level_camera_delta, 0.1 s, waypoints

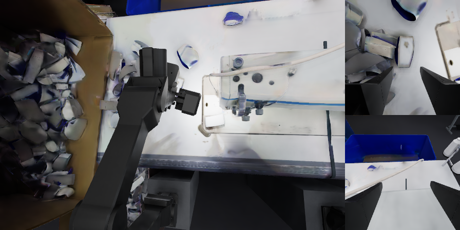R 347 277 158, 1 63 78, 100 2 -3, 86. L -102 523 152, 3 94 33, 95 7 -30, 47. Camera 588, -18 97 16, 98 18 0

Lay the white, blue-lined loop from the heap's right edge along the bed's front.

R500500500 L501537516500500500501
